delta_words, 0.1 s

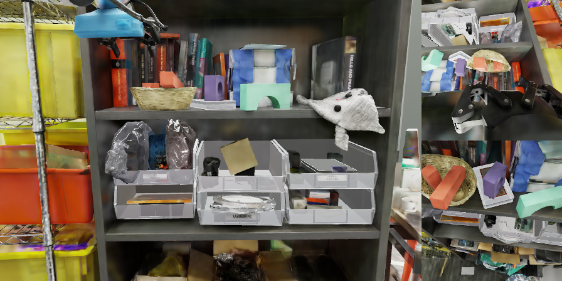R -195 -80 762, 6 64 77, -100 0 8, 88. Camera 449, 0 19 98, 100 1 0

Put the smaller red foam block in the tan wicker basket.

R left 1 up 1 away 2 tipaway 0
